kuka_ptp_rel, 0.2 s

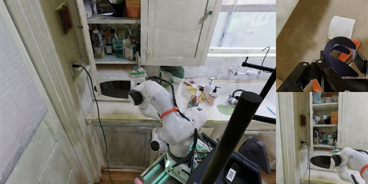R joints -4 75 -11 -129 -129 139 61, 160 -225 -285, -2 -66 -75, -93 28 -22, 56. Camera -235 494 940, 60 -51 -62, -65 -76 0

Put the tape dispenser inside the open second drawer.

PTP_REL {A1 -0.17, A2 2.52, A3 -0.42, A4 2.26, A5 -3.54, A6 -0.16, A7 1.10}
GRIP(16.9)
